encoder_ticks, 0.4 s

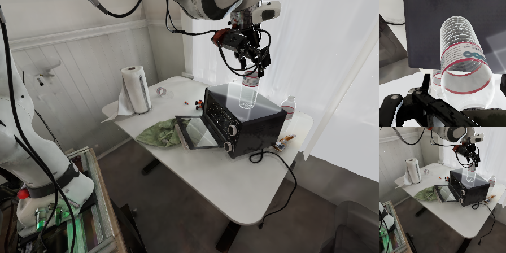R joints -3 18 -10 -97 4 134 -1, 712 -159 346, 31 -7 -95, 21 98 0, 88. Camera 200 -502 567, 42 66 -62, 81 -58 -7
2010,2250,1932,945,2088,3573,2036,88

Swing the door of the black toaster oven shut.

2022,2132,1929,825,2056,3576,2054,88
